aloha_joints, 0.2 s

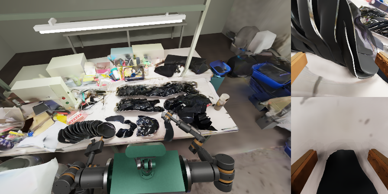R joints 142 -89 33 68 25 -89 -114, 576 -238 16, 34 -5 -94, -26 -97 -5, 53. L joints -43 -100 106 -144 23 29 -24, 358 430 90, 94 1 -35, 13 -94 33, 72. Camera -128 -4 1213, 65 -1 -76, -4 -100 -2
[-0.748, -1.744, 1.857, -2.520, 0.396, 0.514, -0.422, 1.00, 2.475, -1.562, 0.580, 1.193, 0.431, -1.556, -1.997, 0.74]

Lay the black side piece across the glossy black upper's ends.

[-0.748, -1.744, 1.857, -2.520, 0.396, 0.514, -0.422, 1.00, 2.478, -1.562, 0.584, 1.208, 0.432, -1.575, -1.995, 0.73]
